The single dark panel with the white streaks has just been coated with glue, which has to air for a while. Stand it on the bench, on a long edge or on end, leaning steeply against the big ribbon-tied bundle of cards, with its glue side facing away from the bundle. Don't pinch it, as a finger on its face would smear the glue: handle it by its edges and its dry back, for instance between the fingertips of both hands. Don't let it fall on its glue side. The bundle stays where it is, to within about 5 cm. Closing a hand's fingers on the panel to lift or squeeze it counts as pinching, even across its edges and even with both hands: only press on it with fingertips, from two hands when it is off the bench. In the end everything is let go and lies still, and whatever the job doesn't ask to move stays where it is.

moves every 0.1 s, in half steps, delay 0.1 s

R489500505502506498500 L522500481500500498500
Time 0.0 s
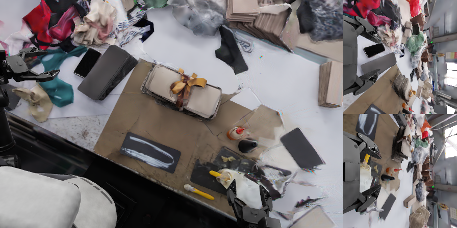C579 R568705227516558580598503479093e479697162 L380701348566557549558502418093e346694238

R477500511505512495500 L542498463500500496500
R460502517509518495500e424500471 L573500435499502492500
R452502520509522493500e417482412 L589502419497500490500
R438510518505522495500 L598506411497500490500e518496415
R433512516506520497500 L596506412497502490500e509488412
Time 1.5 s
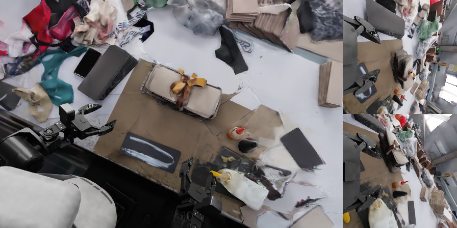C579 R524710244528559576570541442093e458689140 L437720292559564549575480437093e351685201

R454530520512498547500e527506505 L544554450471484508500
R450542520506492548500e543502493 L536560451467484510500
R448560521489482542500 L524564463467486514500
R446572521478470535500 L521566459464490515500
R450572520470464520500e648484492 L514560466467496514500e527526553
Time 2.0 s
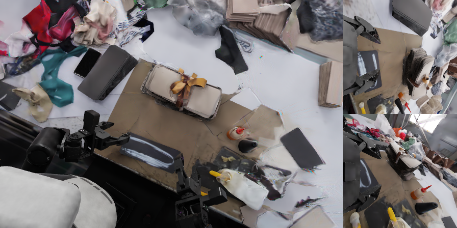C579 R510722249494566575555565447093e473690143 L446735278545582534585471456093e357692210

R456574516465460508500e657470501 L511554472471498514500e524522549
R454576506462456499500 L504548479475500513500
R464574504463456491500 L504542479477504513500
R468568502466456484500 L500536484479502513500e512512547
R473566497470456482500e593472569 L500534486481502512500e498510553
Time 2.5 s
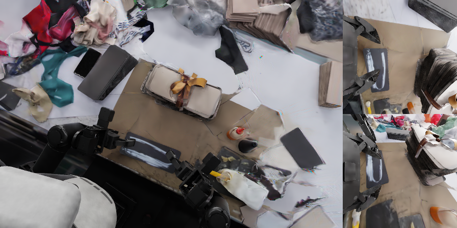C579 R501741250475587542575545452093e504685150 L447747272536593513588472462093e363697221

R479558496475462481500e574472559 L496532486485506512500
R491552491479468480500 L497528488487506510500
R491536493486476486500 L497520492491502507500e483502542
R496524497491484489500 L498514496495502505500e471500544
R498512500495492495500e520488514 L498508498
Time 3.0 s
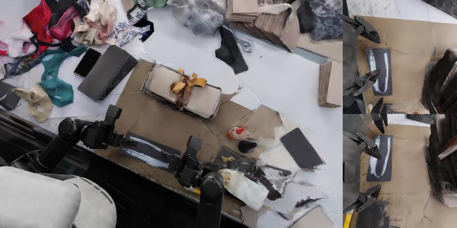C579 R498752248480596521591526467093e516682162 L446753269528596502589474463093e362698230

R498504502e519486504
R506502497
R500500500
hold
hold
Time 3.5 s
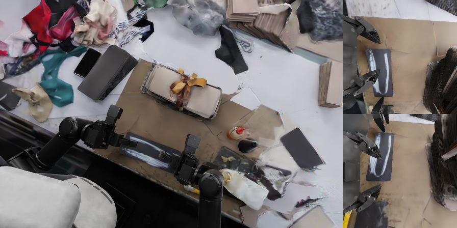C579 R498753249480596520591526468093e518680164 L446753269528596502589475462093e361698234

hold
R495514495492500503500 L505512493492500503500
R491530489485502506500 L512524486484502504500
R489536493489502505500 L515530488488502503500e499500542
R488534499492500503500e508496515 L513532492494500503500e489498544
R490528501e511492509 L505530493
R496522500 L505524495
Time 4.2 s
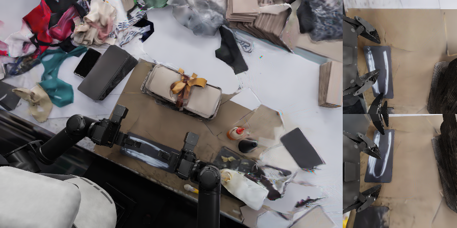C579 R495760248477597513590526466093e518681168 L449760266526596494589474464093e361698240

R492512501 L509512495e490496530
R486504504 L511504495e487496538
R500500500 L500500500
R500500500 L500500500500500500500
L495502505
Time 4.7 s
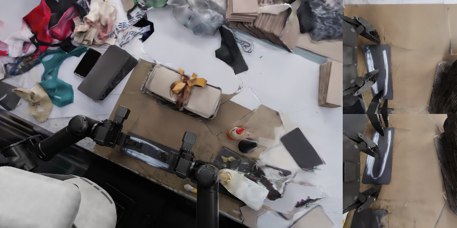C579 R494762248477597512590526466093e519681169 L450761266526596494590473465093e359697244

L496500500
L494500503
Le510504485
Le510504483
hold
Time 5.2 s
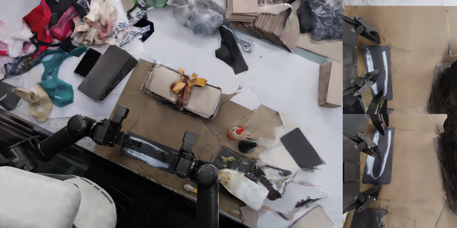C579 R494762248477597512590526466093e519681169 L450761267527596494590473465093e359698243

hold
hold
hold
hold
hold
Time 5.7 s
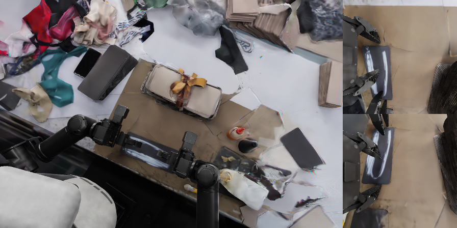C579 R494762248477597512590526466093e519681169 L450761267527596494590473465093e359698242

hold
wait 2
R498500498 L505502495500502502500
R496500499502502500500 L513504490500506504500
R492500499 L517502490e498496532
R488500499 L515500492e489494538
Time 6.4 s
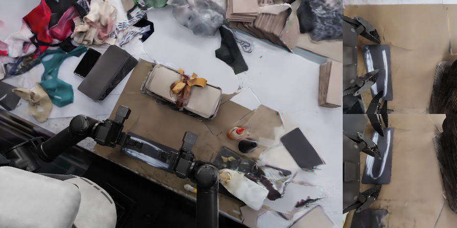C579 R494762248478597513590525465093e518681168 L451761266525597494590475464093e360698243

R488492499 L507494493
R488484499 L505486493
R489468507514498496500e510486467 L508468501515502492500e469492512
R494456515529498490500e504482435 L513454508530502484500e452488502
R494450515540498485500 L513448506538504481500
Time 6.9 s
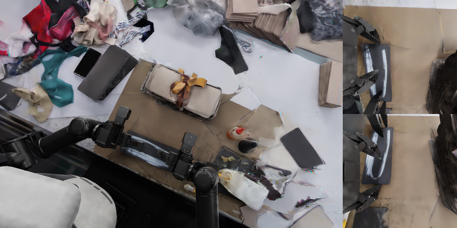C579 R495757250483596523591524467093e519679162 L452756269528596506589476461093e355696247

R496450519546498484500 L515448510542504479500
R492458513539498487500 L513456508536504481500
R491470507527498491500 L510468501527504487500
R488486501514498498500 L507484495511502493500
R487496496 L506494487
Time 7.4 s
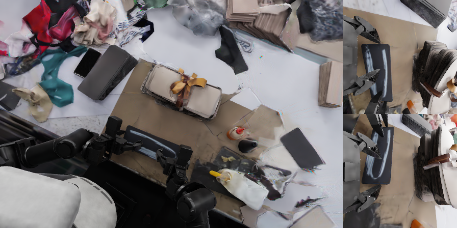C579 R497748255495586550594521473093e516675145 L454748273539586532586479453093e347694243

R488498498 L507496491
R488496499 L507496493
R488496501 L507496493
R488496501 L507496493
R488496499 L507496493
R488496499 L505496493
R488498499 L505496493
R488498501 L505496493
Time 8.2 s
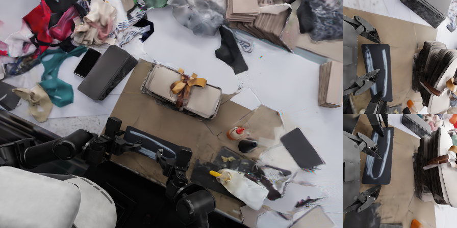C579 R497748255495586550594522473093e516674143 L454747273539586532586479453093e346694242

R490498501 L507496493
R490498501 L507496493
R488498501 L505498493
R500486516510498497500 L517484508509502493500
R512472531521498493500 L529470525521502489500
R526460545537500487500 L545458541534504484500
R537454556546500482500 L557452555546506478500
R537466554548500482500 L559462557548506478500
R537478556548500482500e451524478 L561474555548506478500e514506496
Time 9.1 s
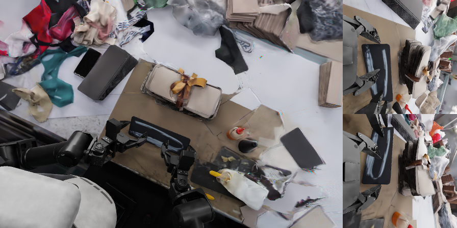C579 R508736270507562578597515479093e512674139 L465737287551563558582484445093e348694243

R539504558544500482500e438550504 L564494561546506480500e527510493
R547518567542502483500 L568510564544506480500
R538534564529502488500 L560526559533504486500
R529542557517500494500 L549540550519504492500
R520532546510498497500 L537534538507504495500
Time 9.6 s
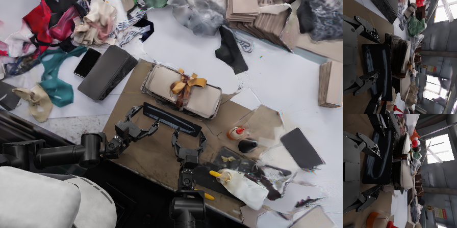C579 R521739285516532594598507481093e501684143 L479739305560531573579492439093e356697245

R508530535 L525528525
R501518526e485518528 L518514516
R496512517e486514518 L513508508
R493506509 L512502501
R491502505 L509500495
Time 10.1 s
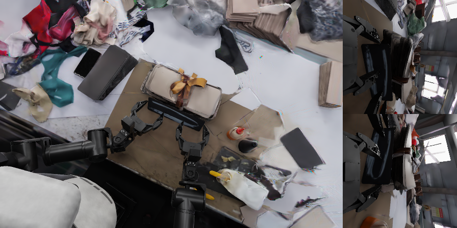C579 R524744290516531594598507481093e498689151 L481743310561531573578492439093e361698246

R490500503 L507500495
R490500503 L507500495
R490500503 L507500495
R490500503 L507500495
R490500503 L507500495
R490500503 L507500493
R490500503 L507500493
R490500503 L507500495
R490500503 L507500495
R490500503 L507500493
R490500503 L507500493
R494500501 L503500496
R500500500 L498500498
R506498497 L492500501
R511498495 L486498504
R513482488 L482482504
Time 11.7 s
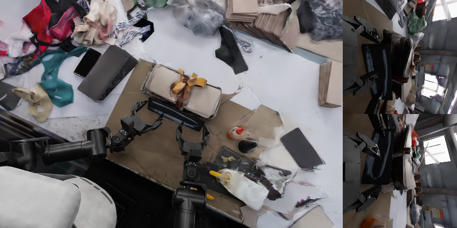C579 R524744290514530594598508483093e499688149 L481743309562531572577491437093e359697247

R512466484 L480466502
R500446468 L476444483
R490434453 L469432463
R480442440 L468440450
R478454436e489460431 L467452444
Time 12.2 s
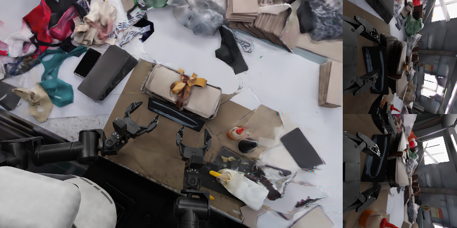C579 R523730281514530594598508483093e502682140 L475729303562530573578491438093e352695246

R487480459e485480460 L478476466
R500496484 L493494489
R506502497 L495502505
R504502500 L495502505
R504502500 L495502505
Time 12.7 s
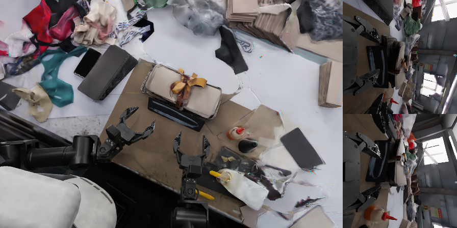C579 R521727276514530594598508483093e501678134 L473726298562531572577491437093e347694245

R504502500 L495502505
R504500500 L496502502
hold
hold
hold
hold
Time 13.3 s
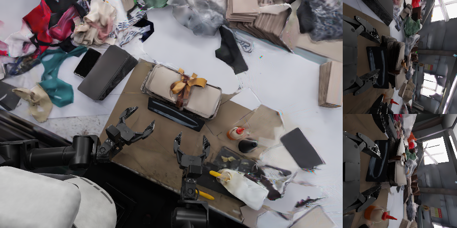C579 R521727276514531594598508483093e501678134 L473727298562531572578491438093e347694245

hold
hold
hold
hold
hold
